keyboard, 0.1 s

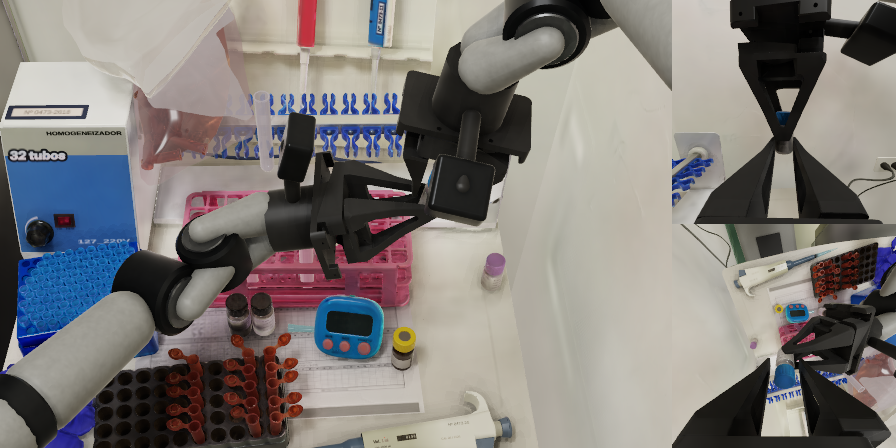R 88 546 486, -15 99 -1, -97 -15 17, 35. L 75 569 487, 97 -22 -3, -4 -1 -100, 21. Camera 786, 0 78 63, 100 0 0

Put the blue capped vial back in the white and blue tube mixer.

R> d1 x22 L> f1 x9
